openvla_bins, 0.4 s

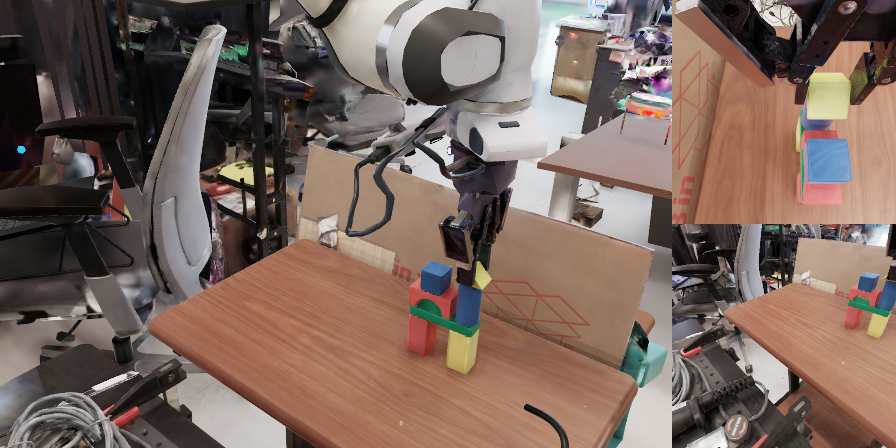R 168 54 751, 1 89 45, -59 37 -72, 37. Camera 546, 0 -89 -46

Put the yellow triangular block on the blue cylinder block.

128 111 119 128 128 128 197
